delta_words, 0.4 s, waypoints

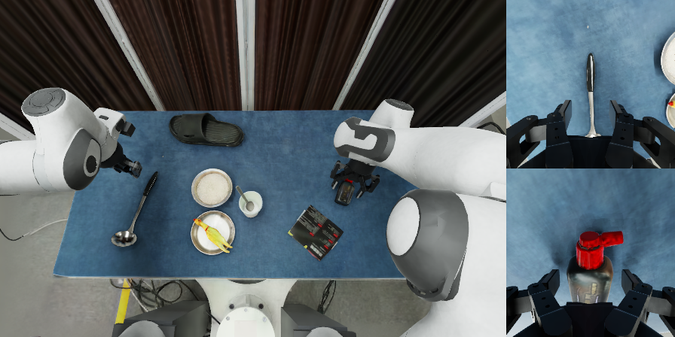R 306 871 269, -17 90 -39, 92 0 -38, 72. L -353 714 278, 0 100 0, 95 0 -31, 45. Camera 893, 0 93 37, 100 0 0

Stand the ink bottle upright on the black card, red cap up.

R right 1 up 2 away 2 tipaway 0 open 1 L right 0 open 1
